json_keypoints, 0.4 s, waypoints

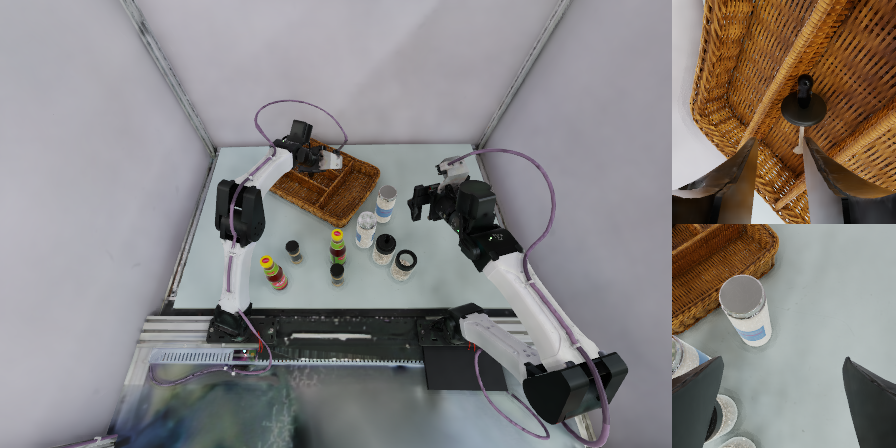R 313 -218 244, 89 25 -38, 27 -96 0, 85. L 569 125 111, 54 -34 -77, -81 3 -58, 31. Camera -119 10 848, 50 3 -87, 1 -100 -2
{"right": {"points": [206.2, -248.1, 289.4, 298.8, -167.3, 243.9, 327.4, -268.7, 243.9]}, "left": {"points": [504.6, 166.2, 203.6, 547.8, 125.6, 96.1, 589.8, 124.0, 126.0]}}

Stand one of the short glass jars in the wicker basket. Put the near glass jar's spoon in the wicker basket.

{"right": {"points": [160.1, -247.9, 268.5, 243.4, -159.5, 219.4, 281.2, -257.9, 219.5]}, "left": {"points": [414.4, 113.5, 251.8, 466.2, 51.3, 159.5, 507.1, 63.6, 188.7]}}
